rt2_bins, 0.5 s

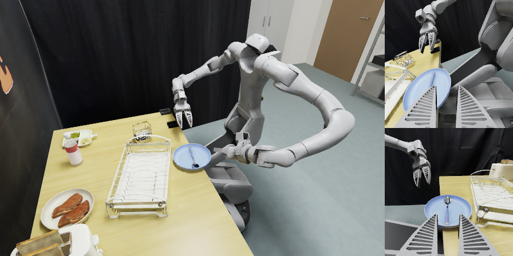R 357 -76 118, 13 91 -39, 99 -13 1, 47. L 258 186 110, 16 -84 -53, -93 5 -36, 47. Camera 713 1018 893, -28 -78 -56, -94 34 0

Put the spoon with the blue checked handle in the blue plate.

0 128 128 128 128 128 128 152 128 128 128 128 128 128 152
